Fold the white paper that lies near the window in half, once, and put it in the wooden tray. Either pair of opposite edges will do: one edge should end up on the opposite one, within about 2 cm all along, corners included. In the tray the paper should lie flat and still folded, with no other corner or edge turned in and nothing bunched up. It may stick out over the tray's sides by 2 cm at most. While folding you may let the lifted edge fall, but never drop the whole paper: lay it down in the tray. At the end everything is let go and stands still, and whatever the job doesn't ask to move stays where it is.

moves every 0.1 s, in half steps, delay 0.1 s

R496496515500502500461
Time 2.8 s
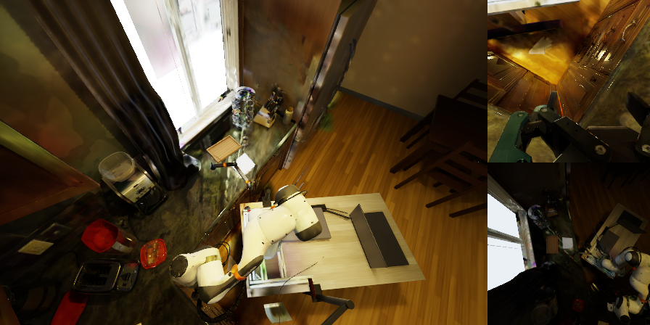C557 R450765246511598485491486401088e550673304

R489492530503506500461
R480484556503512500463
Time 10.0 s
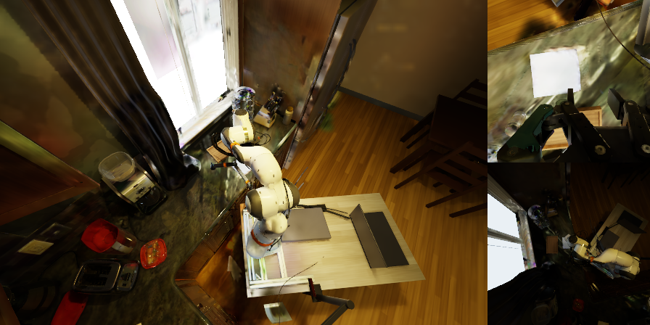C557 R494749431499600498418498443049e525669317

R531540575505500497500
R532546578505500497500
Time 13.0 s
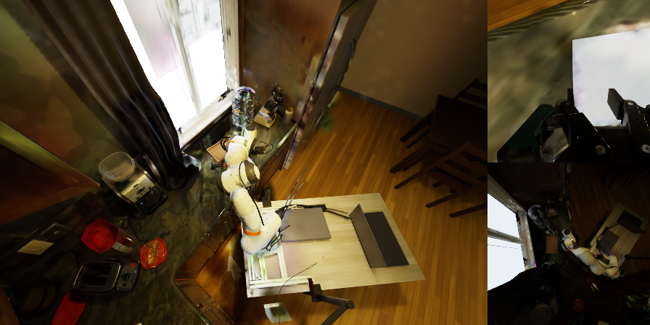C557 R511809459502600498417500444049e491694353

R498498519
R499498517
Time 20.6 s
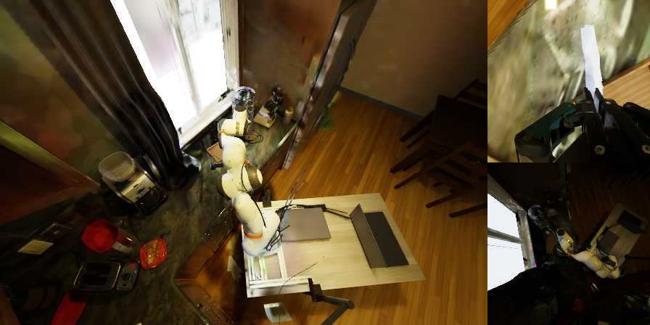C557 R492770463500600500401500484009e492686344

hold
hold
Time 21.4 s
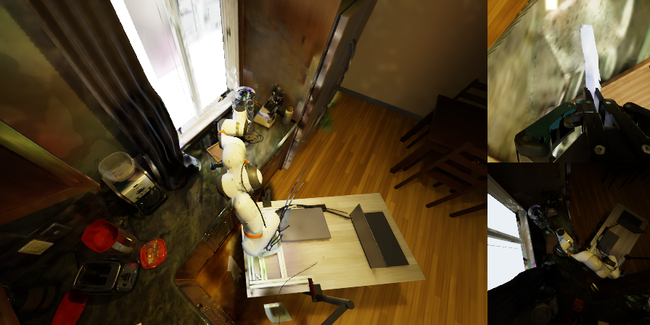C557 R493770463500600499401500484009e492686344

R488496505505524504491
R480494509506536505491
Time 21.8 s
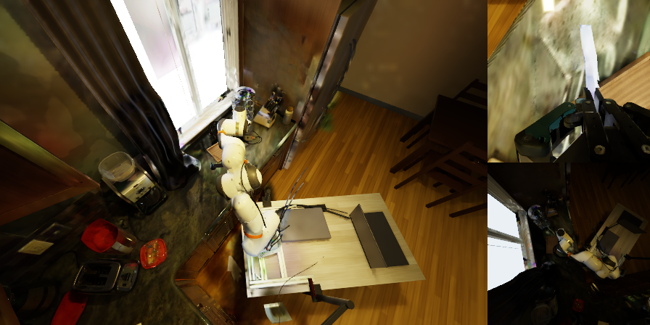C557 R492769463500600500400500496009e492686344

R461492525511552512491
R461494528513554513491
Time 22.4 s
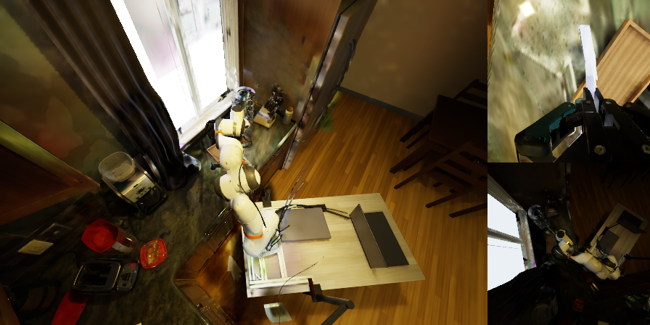C557 R484767466495600506407493535009e490686342

R454504534509556515491
R449506536509554515491
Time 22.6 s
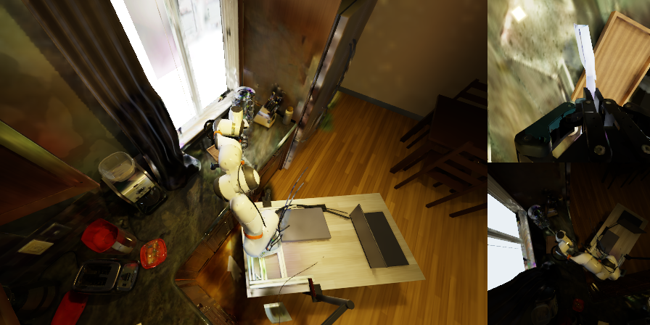C557 R481766468493599508413490548009e489686342

R446512541509554515491
R440516544509554515491
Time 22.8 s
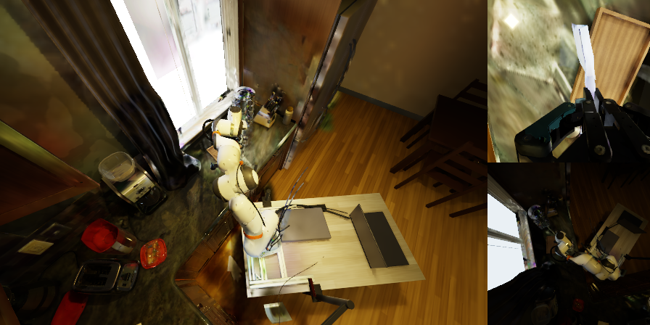C557 R477767469491599510420487559009e488687342

R441532553509550515491
R442546558507546514491
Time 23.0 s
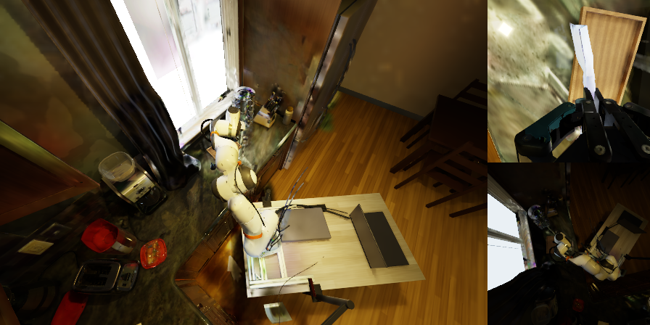C557 R473768471489599512429484569009e486689343

R451558563507534511491
R455566564506522508491
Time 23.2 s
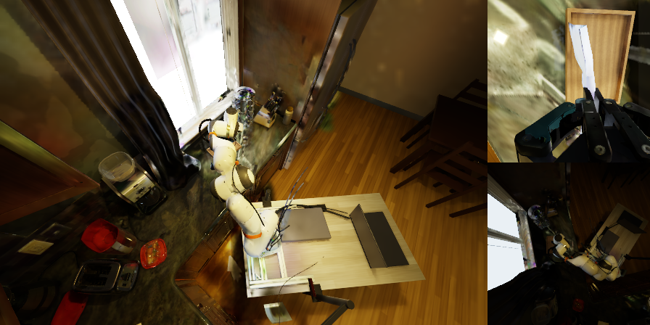C557 R469770473488598514437482576009e484691344

R460566568506512505491
R462562568505508504491
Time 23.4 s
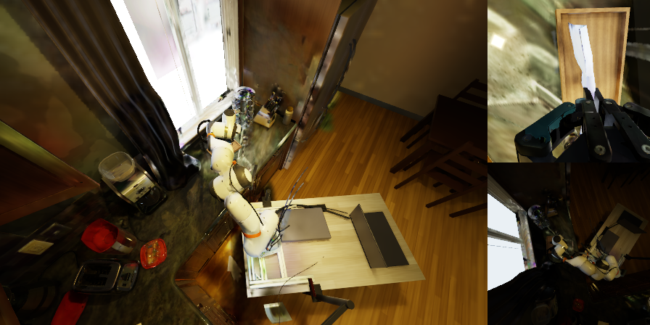C557 R466775476488598515441481578009e481695347

R461560569505506504491
R460560568506504505491
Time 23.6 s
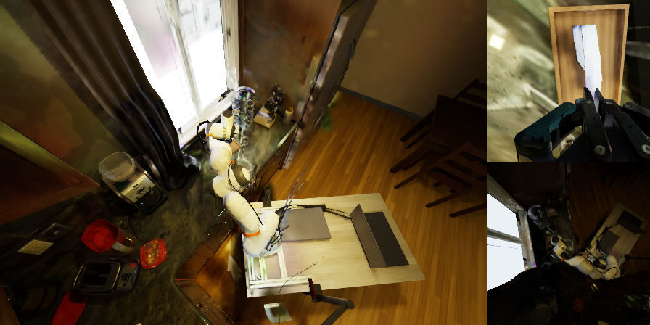C557 R463780479489598515442481579009e480699350

R461566566506504505491
R462570565506504505491
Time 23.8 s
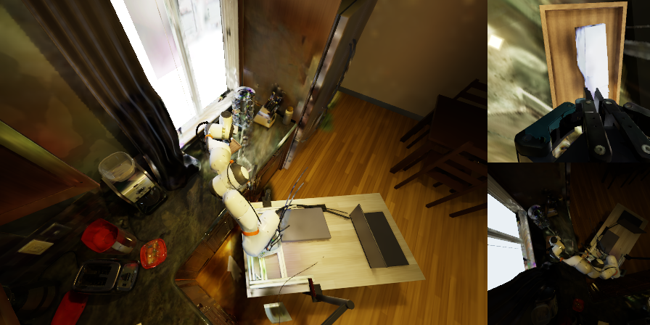C557 R461784483489598515442481579009e479703353

R470576555505502507491
R477580546505502507491
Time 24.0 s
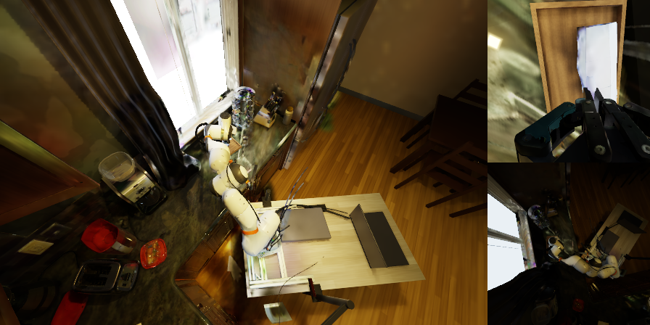C557 R459789485489598515442481579009e478708356

R491580529505504507491
R502578517505504507491
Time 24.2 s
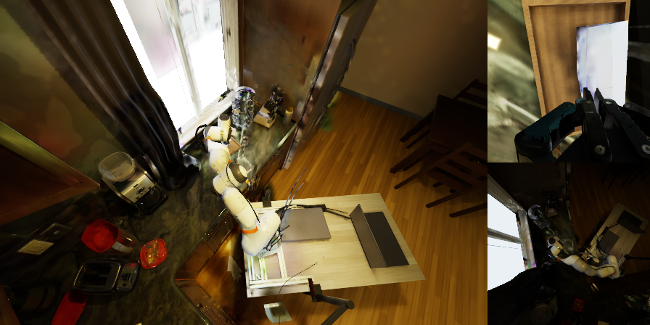C557 R458796487490598515442482579009e478712359

R510570500505502507491
R516560490506502508491
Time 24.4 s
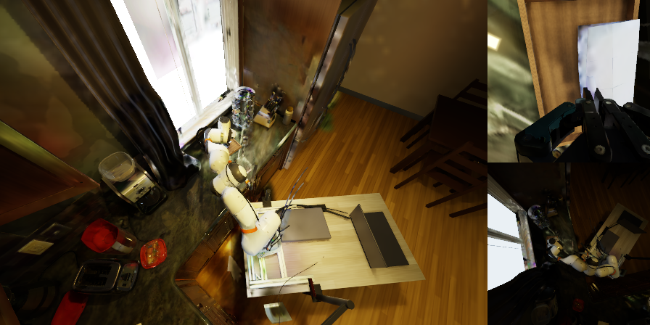C557 R458802488490598515442482580009e477714360

R516544487506500508491
R514534486505498507491
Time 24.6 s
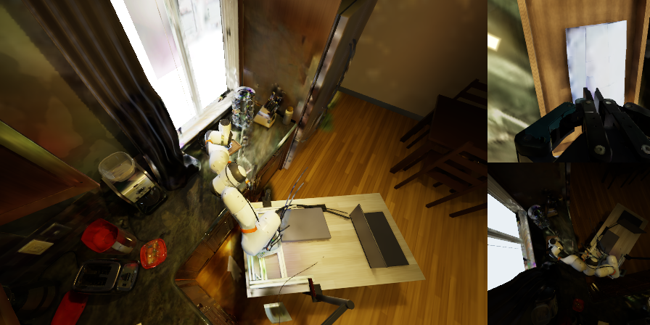C557 R459806487490598516443482580009e477715360

R510528485504498508491
R507524485504498508491
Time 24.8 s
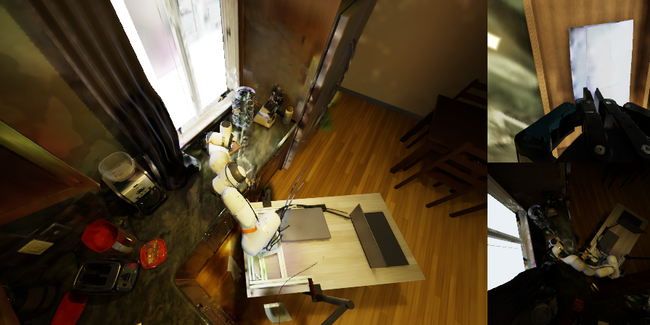C557 R461809486491598516443482580009e476715360

R504522485505498509491
R502514488505498509491
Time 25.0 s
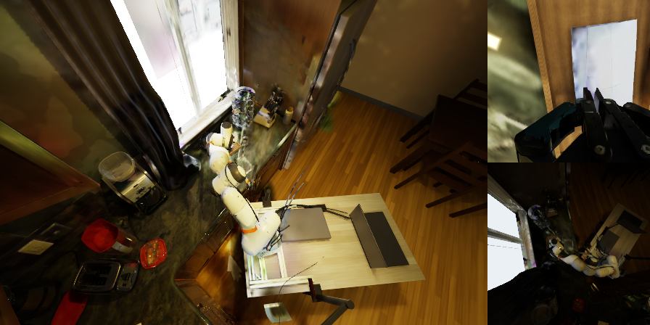C557 R462811486491598516444482580009e476715360

R499512489504498508491
R499512489505498507491
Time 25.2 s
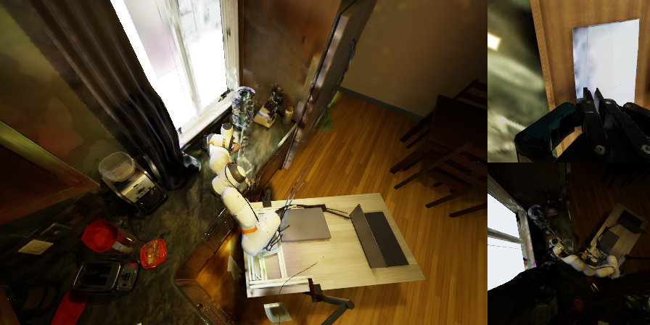C557 R462813485490598516444482581009e476715359

R499512492505498507491
R499516492506498508491
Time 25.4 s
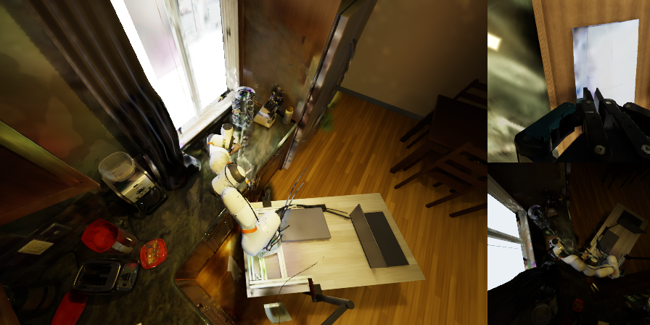C557 R462813485491598516444482581009e476715359

R499512492505498509491
R499508494504498508491
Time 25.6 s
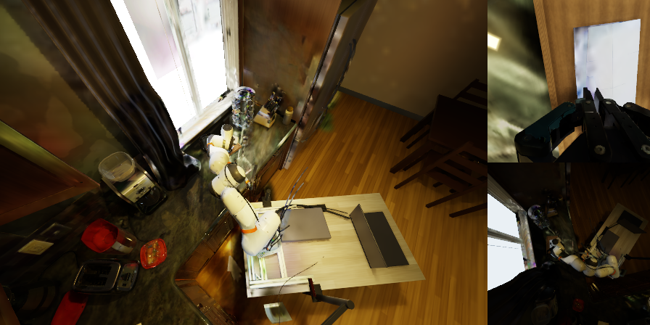C557 R462814484490598516444481581009e476715359

R499502494504498508491
R498500496505498507491
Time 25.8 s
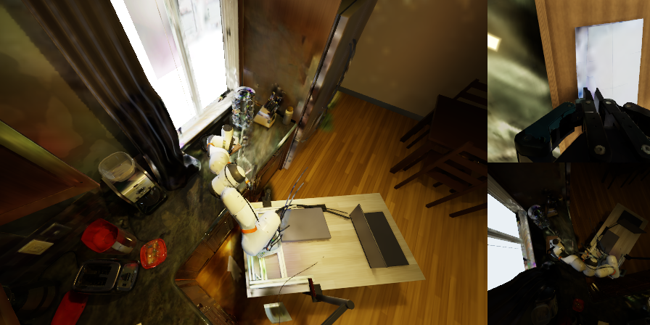C557 R462815484490598516444481581009e475715359

R498500496505498507491
R498500496505498507491
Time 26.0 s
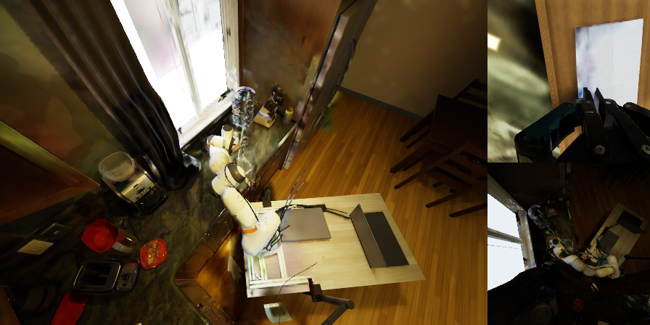C557 R462815484490598516444481580009e475715359

R499500494502498507491
R499498494
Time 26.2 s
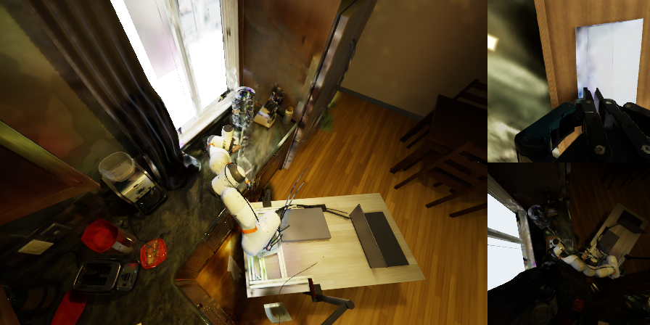C557 R462815484489598517444479580009e476715359

R499498494
hold
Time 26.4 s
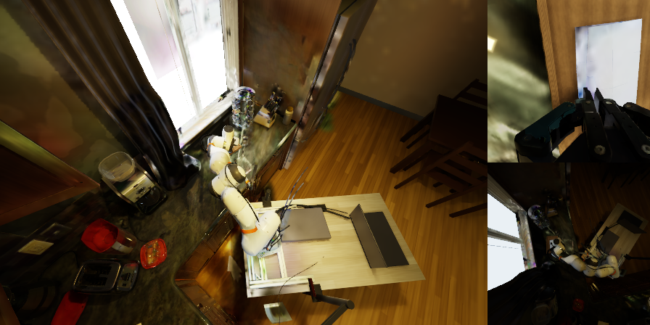C557 R462815484488598518443479580009e476714359

hold
hold
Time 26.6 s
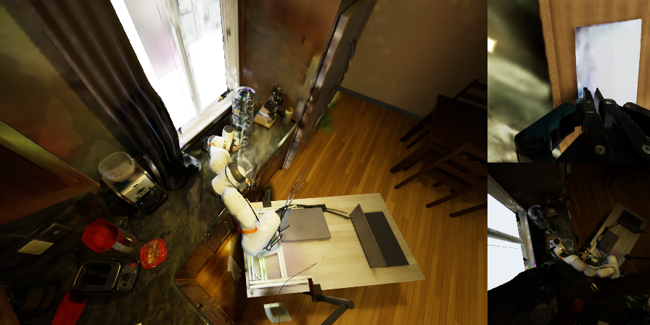C557 R462815483487598517443478580009e476713358

R501500506
R501500506
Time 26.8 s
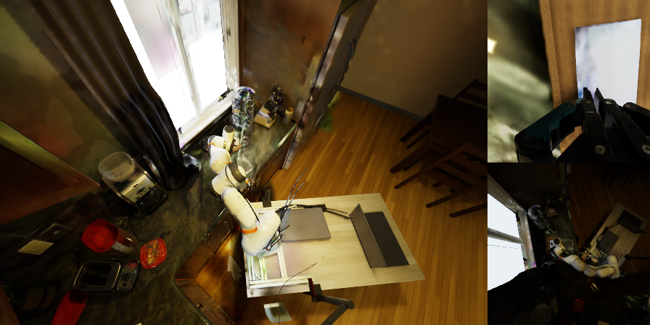C557 R462815483487598517444478580009e476713358

R499500504
R499500504
R499500504
R499500504
R499500504
R499500504
R499500504
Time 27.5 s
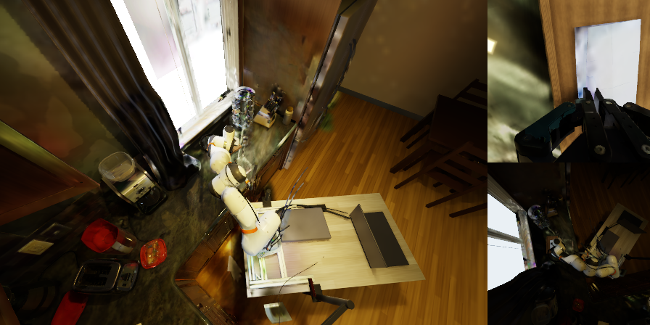C557 R462815483487598517444478580009e476713359

hold
hold
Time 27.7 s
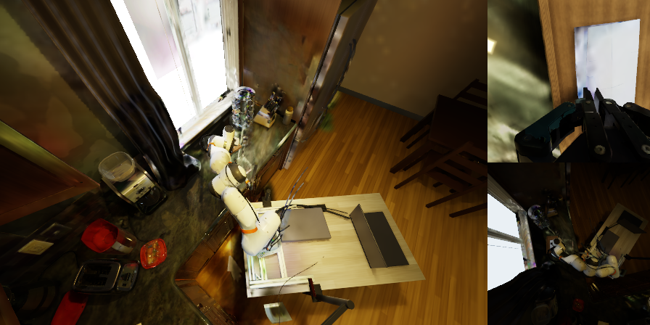C557 R462815483487598517444478580009e476713359

hold
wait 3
R500500500501500498514
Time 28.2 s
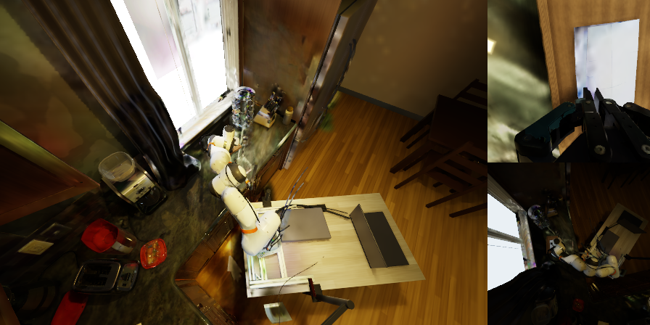C557 R462815483486598518444478580009e476713359

R500498500501500498513
R500486500501500498525
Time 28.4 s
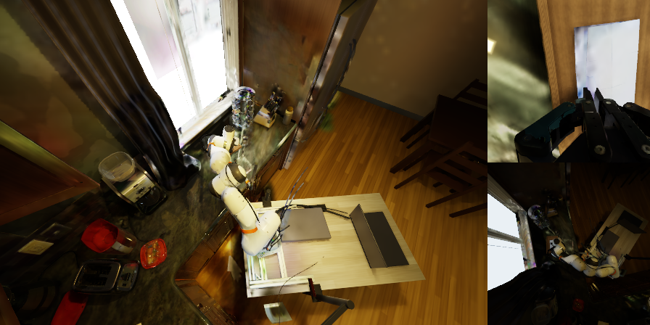C557 R462815484486598517444478580013e476713359

R500474500501500498517
R508438494501500498528
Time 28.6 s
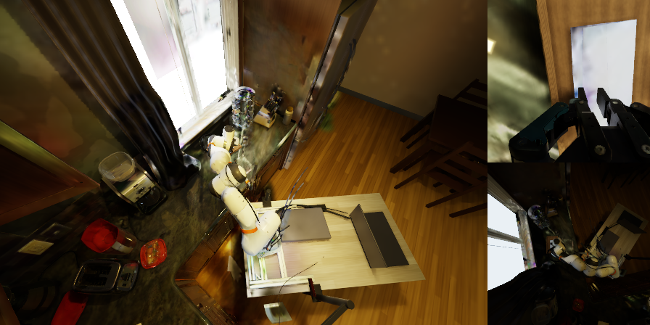C557 R462814484486597518443478579024e476713359

R514404486498500499522
R524376471498500499513
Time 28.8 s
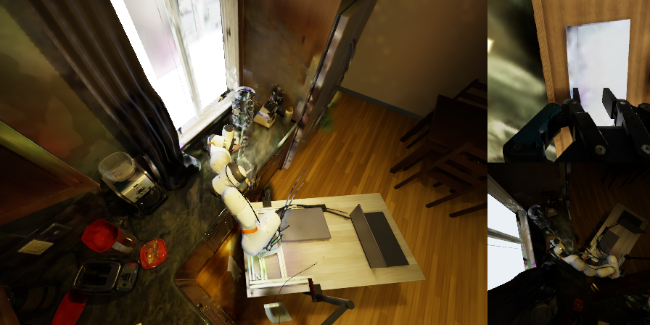C557 R462812485486597519443477579041e477712358

R528364453
R535364436494504501500
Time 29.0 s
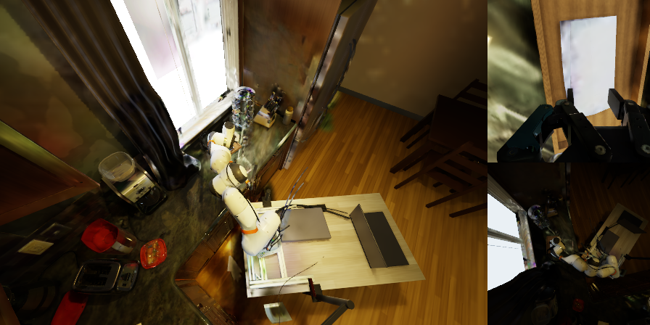C557 R463803486486597520442475578050e478709357

R541372419492504501500
R534414424490506500500
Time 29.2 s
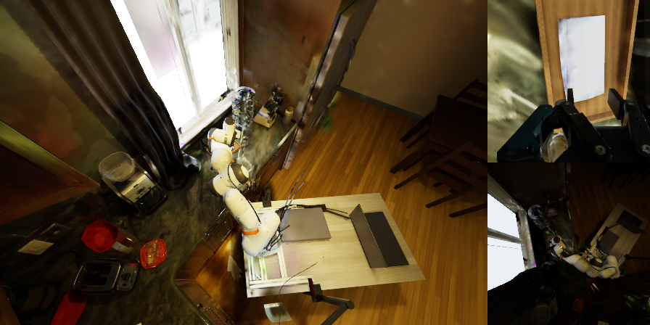C557 R465792485487597521442475577050e480703354

R522454435492506501500
R514488449492506501500
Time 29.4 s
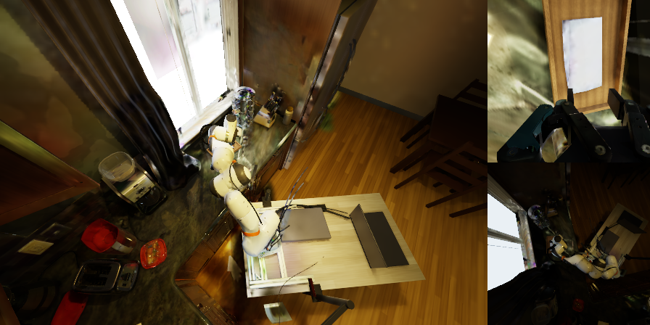C557 R467784482486597521442475577050e481698350

R510506456491506498500
R509508464493506496500
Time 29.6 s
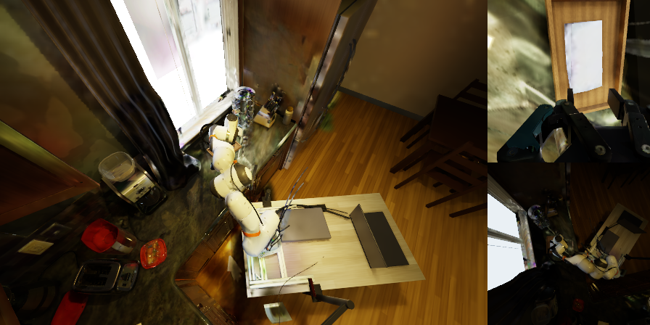C557 R467783480485597520442475578050e482696349

R508504468494504498500
R506498474496504499500
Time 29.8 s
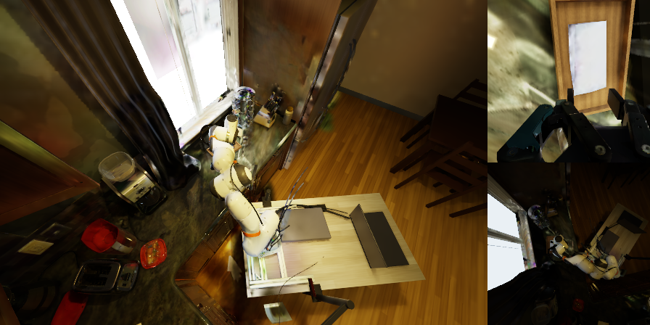C557 R468784479486597519442476578050e482696348

R504494483
R503492490
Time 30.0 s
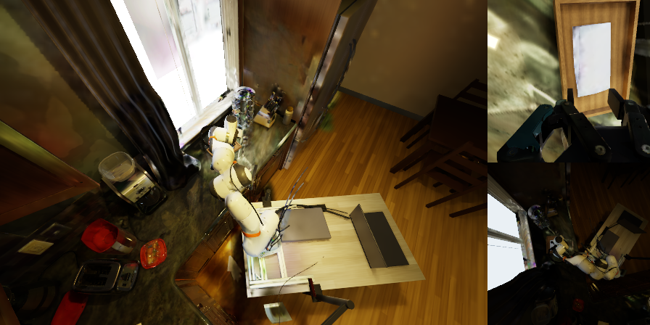C557 R468785477487597518443478579050e482695347

R503494497
hold
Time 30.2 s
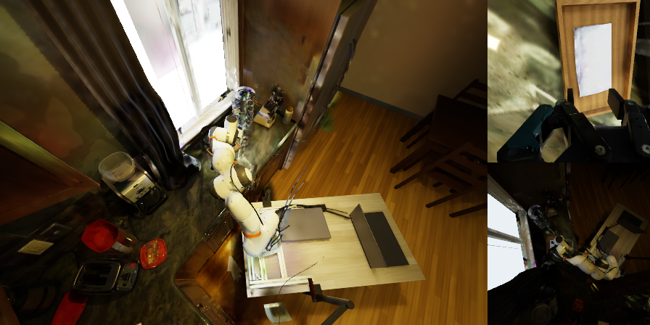C557 R469784476487597518444478579050e482694347

hold
R500504503
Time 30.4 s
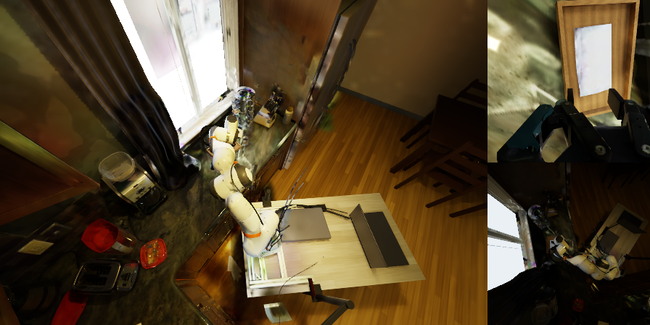C557 R469783476486597518444478580050e482694346

R499504504
R499502504
R499502504
R499502504
R499502504
R499502504
R499502504
R499502504
R499502504
R499502504
R499500504
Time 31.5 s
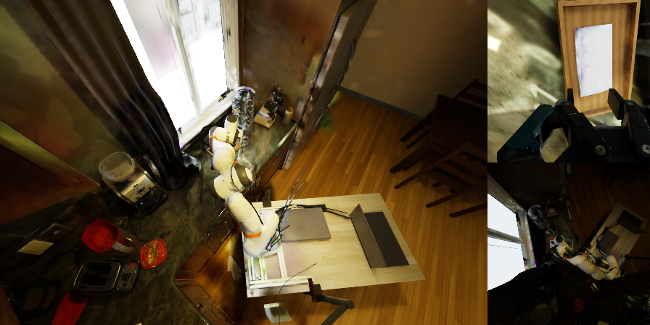C557 R469784475487598518444478580050e482694347

R499500504
R499498504
hold
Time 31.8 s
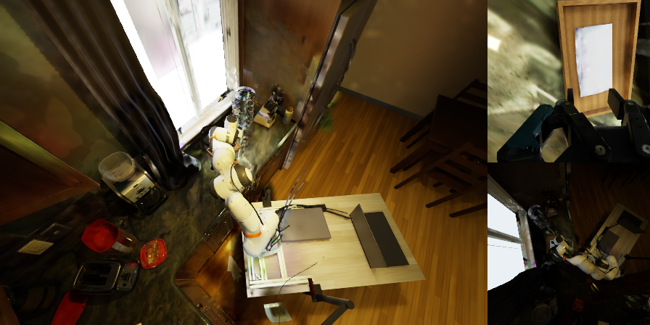C557 R469784476487598518444478580050e482694347

hold
hold
